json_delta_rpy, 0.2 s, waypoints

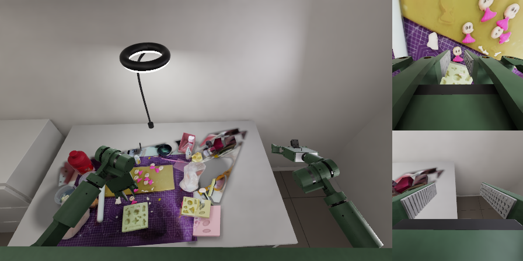R 671 -429 174, 75 -2 -66, -2 -100 2, 85. L 470 302 47, 0 0 -100, 50 -86 0, 30. Base. Camera 114 -2 905, 67 -1 -74, 0 -100 1

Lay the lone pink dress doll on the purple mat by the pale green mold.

{"right": {"position": {"x": 0.0, "y": -0.1, "z": 0.1}}, "left": {"position": {"x": 0.0, "y": -0.3, "z": -0.4}, "rotation": {"roll": 0.2, "pitch": 0.3, "yaw": 0.8}, "grip": 0.37}, "base": {"forward": -0.2, "left": 0.2, "turn_left": 0.0}}
